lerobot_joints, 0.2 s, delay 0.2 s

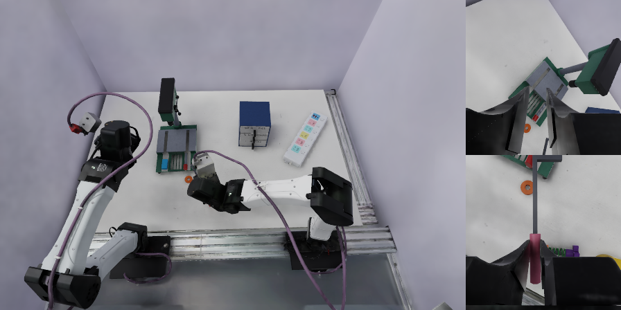R joints 76 96 63 -16 33 37, 174 77 118, 67 39 -63, 47 -88 -4, 15. L joints -12 52 56 -37 -33 -53, 288 315 278, 81 39 -44, 58 -64 50, 25. Camera -184 -2 954, 51 -2 -86, -3 -100 1
{"right_j1.pos": 76.0, "right_j2.pos": 96.4, "right_j3.pos": 62.9, "right_j4.pos": -16.4, "right_j5.pos": 33.3, "right_j6.pos": 36.7, "right_grip.pos": 17, "left_j1.pos": -12.0, "left_j2.pos": 51.5, "left_j3.pos": 56.2, "left_j4.pos": -36.6, "left_j5.pos": -33.4, "left_j6.pos": -52.7, "left_grip.pos": 29}

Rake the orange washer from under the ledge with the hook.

{"right_j1.pos": 67.0, "right_j2.pos": 101.8, "right_j3.pos": 62.5, "right_j4.pos": -11.6, "right_j5.pos": 33.3, "right_j6.pos": 36.8, "right_grip.pos": 0, "left_j1.pos": -12.0, "left_j2.pos": 51.5, "left_j3.pos": 56.2, "left_j4.pos": -36.6, "left_j5.pos": -33.4, "left_j6.pos": -52.7, "left_grip.pos": 29}
